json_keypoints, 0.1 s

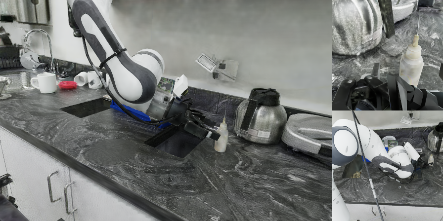R 594 -296 59, 43 -84 -34, -89 -46 1, 88. Camera 13 -468 324, 80 49 -34, 55 -83 7
{"arm": {"points": [541.7, -195.9, 99.3, 641.4, -271.4, 58.2, 545.8, -321.3, 59.7]}}

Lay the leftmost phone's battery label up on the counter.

{"arm": {"points": [520.2, -163.2, 131.4, 618.2, -239.5, 88.1, 522.0, -288.1, 90.3]}}
